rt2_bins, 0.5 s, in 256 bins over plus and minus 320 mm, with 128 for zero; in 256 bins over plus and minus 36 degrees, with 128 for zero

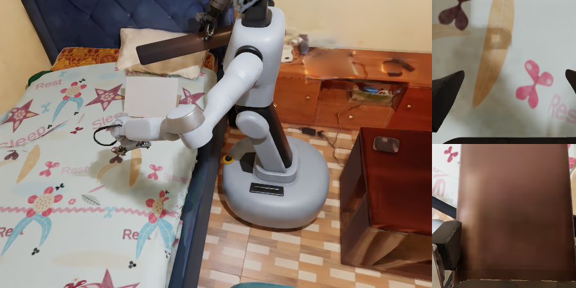R 320 -330 536, 44 31 -84, 49 -87 -7, 91. L 468 331 378, 22 -38 -90, -86 -51 0, 98. Camera -147 1185 1489, 18 -64 -75, -98 -21 -6

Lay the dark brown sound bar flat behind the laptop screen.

0 161 171 130 126 127 129 124 128 128 128 128 128 128 0
